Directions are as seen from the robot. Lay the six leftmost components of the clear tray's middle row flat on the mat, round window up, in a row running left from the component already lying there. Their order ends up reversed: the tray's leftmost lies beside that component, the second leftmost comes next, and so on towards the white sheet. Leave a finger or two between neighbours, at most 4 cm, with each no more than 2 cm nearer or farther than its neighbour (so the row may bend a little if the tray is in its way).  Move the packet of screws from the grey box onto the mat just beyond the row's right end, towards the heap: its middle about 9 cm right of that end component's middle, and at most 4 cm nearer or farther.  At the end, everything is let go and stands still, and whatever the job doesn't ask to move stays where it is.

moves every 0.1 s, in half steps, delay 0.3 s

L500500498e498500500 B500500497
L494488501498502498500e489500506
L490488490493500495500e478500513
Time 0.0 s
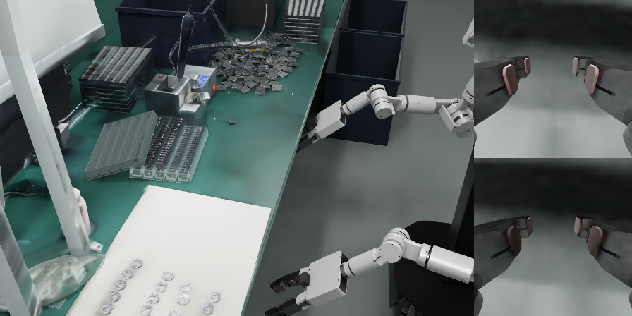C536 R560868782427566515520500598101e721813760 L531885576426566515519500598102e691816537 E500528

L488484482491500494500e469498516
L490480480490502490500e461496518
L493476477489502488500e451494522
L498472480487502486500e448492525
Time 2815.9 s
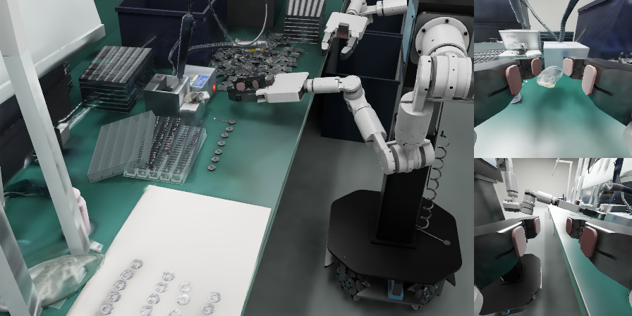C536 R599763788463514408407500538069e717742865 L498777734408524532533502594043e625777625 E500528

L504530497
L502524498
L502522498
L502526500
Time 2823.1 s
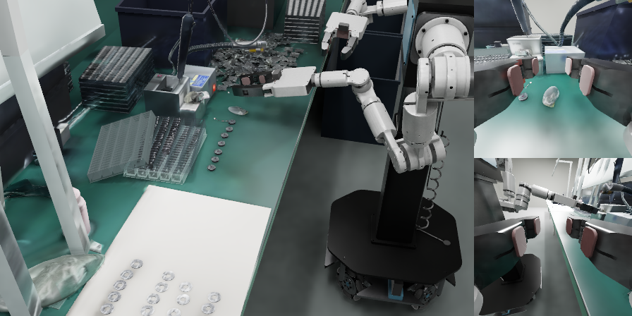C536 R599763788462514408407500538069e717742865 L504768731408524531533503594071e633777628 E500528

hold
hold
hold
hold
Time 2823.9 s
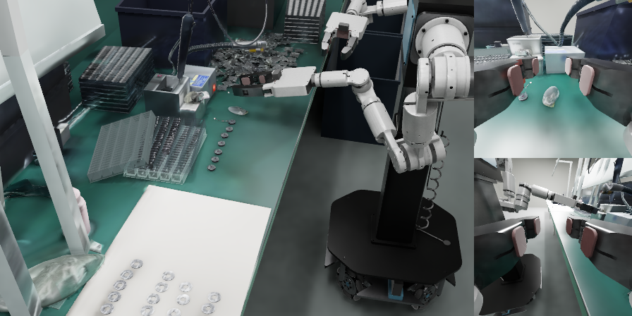C536 R599763788462514408407500538069e717742865 L504768731408524531533503594069e633777628 E500528

hold
hold
hold
hold
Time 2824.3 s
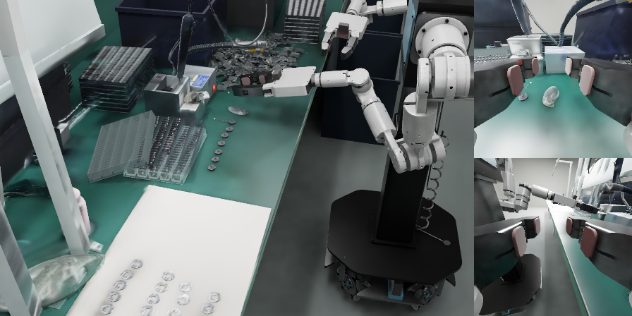C536 R599763788462514408407500538069e717742865 L504768731408524531533503594071e633777628 E500528

hold
hold
hold
hold
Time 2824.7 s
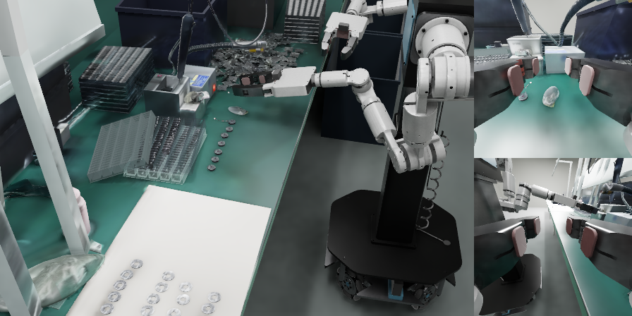C536 R599763788462514408407500538069e717742865 L504768731408524531533503594071e633777628 E500528

hold
hold
hold
hold
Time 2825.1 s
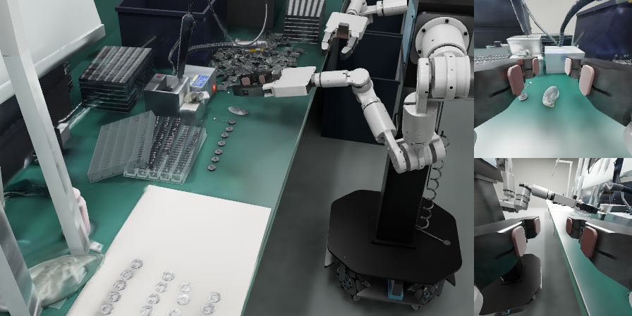C536 R599763788462514408407500538069e717742865 L504768731408524531533503594069e633777628 E500528

hold
hold
hold
hold
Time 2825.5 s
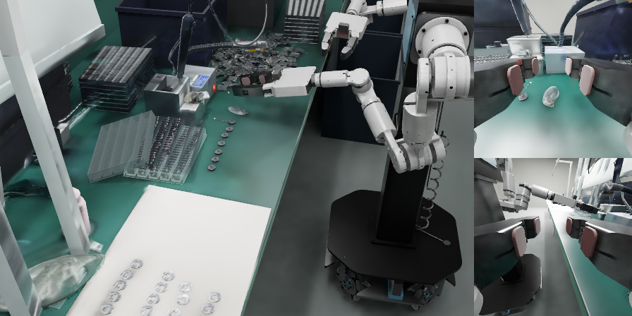C536 R599763788462514408407500538069e717742865 L504768731408524531533503594070e633777628 E500528

hold
hold
hold
hold
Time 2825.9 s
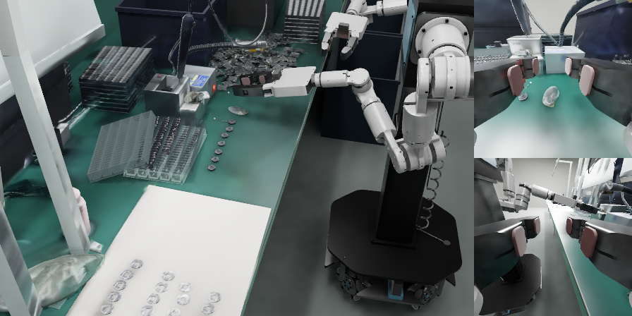C536 R599763788462514408407500538069e717742865 L504768731408524531533503594071e633777628 E500528

hold
hold
hold
hold
